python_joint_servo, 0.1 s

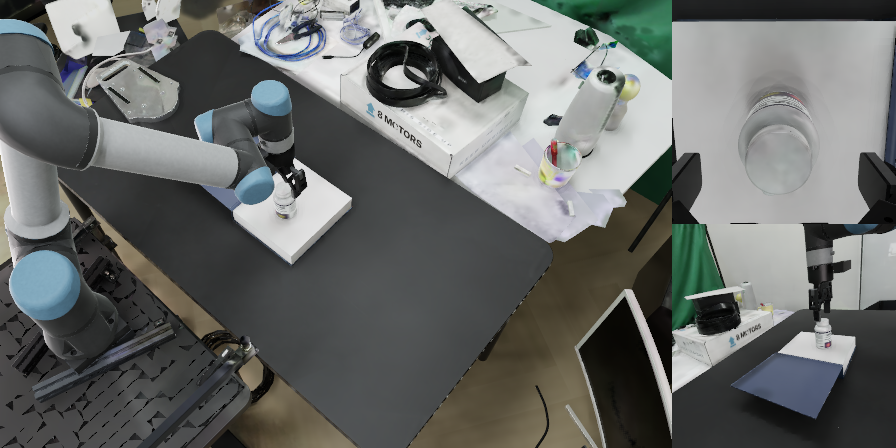R joints -204 -73 114 -131 -90 156, 529 -84 157, -1 0 -100, -1 100 0, 85. Camera -21 -758 1310, 40 37 -84, 67 -74 -1
arm.servo_j([-3.552, -1.267, 1.994, -2.291, -1.570, 2.721])
arm.gripper.move(0.085)

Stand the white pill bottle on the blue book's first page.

arm.servo_j([-3.552, -1.343, 1.942, -2.170, -1.570, 2.721])
